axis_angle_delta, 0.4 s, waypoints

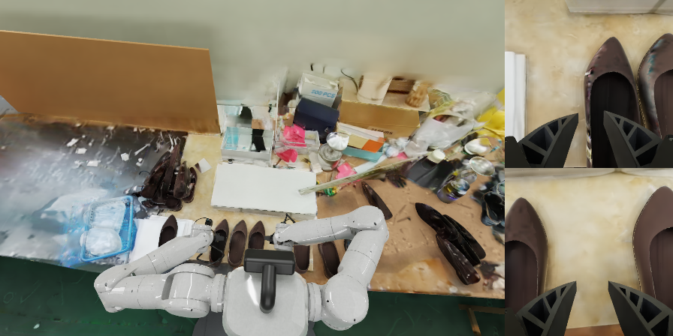R 285 -75 97, 22 -2 -98, -9 -100 -1, 34. L 292 253 98, 32 -1 -95, -3 -100 0, 36. Camera -88 36 1347, 53 3 -84, 8 -100 1

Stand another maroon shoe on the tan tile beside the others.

right position: -0.2 -3.0 0.0; rotation: -0.53 0.54 -0.65 0.8; gripper: 3.4
left position: 0.3 0.1 0.8; rotation: 0.05 -1.00 0.05 1.4; gripper: 3.7
